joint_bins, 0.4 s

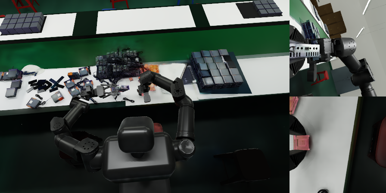R joints 87 -166 -72 -57 32 -46 49, 551 -50 11, 21 4 -98, -16 99 1, 27. L joints -58 55 -77 -75 68 -40 -61, 490 135 219, 7 -99 8, -95 -9 -30, 28. Camera -140 -38 1232, 48 -2 -88, -8 -100 -2

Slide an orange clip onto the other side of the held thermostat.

122 133 125 119 120 128 137 0 128 128 128 128 128 128 128 0
